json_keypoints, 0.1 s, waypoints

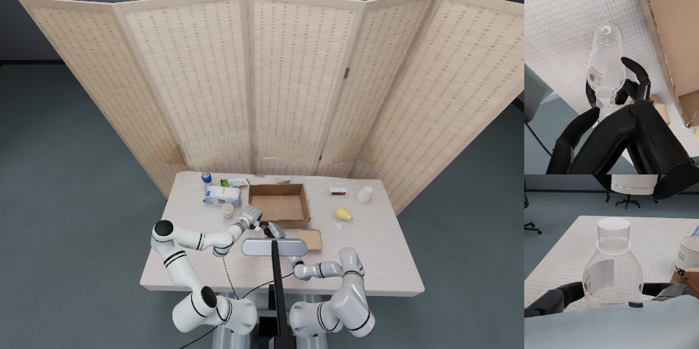R 379 78 133, -11 95 -31, 99 11 0, 55, tips -1 96 123, -13 139 143, -18 80 87, -32 84 75, -49 86 65. L 393 91 225, -16 -37 -92, 92 -40 1, 26, tips 16 95 116, 41 119 142, 31 82 79, 47 86 69, 60 82 57. Camera -82 24 1229, 62 4 -78, 5 -100 -1
{"right": {"points": [392.1, -35.2, 170.1, 342.0, 74.1, 133.2, 416.4, 82.5, 133.1], "thumb": [-1.0, 96.4, 123.0], "index": [-12.9, 139.1, 143.3], "middle": [-18.1, 80.2, 87.0], "ring": [-32.4, 83.8, 75.2], "little": [-49.1, 86.1, 65.0]}, "left": {"points": [411.5, 135.7, 334.7, 413.6, 82.0, 224.9, 371.6, 100.5, 224.7], "thumb": [16.1, 95.5, 116.1], "index": [41.2, 119.1, 141.9], "middle": [31.1, 81.9, 78.8], "ring": [47.2, 86.0, 68.9], "little": [59.8, 81.8, 57.5]}}

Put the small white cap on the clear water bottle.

{"right": {"points": [391.7, -35.5, 169.5, 345.2, 74.1, 132.6, 412.4, 81.8, 132.5], "thumb": [-1.3, 95.3, 124.4], "index": [-12.8, 139.5, 143.4]}, "left": {"points": [407.2, 133.4, 328.7, 397.4, 85.2, 218.8, 379.1, 93.3, 218.7], "thumb": [16.2, 95.3, 116.4], "index": [41.2, 118.7, 141.7]}}
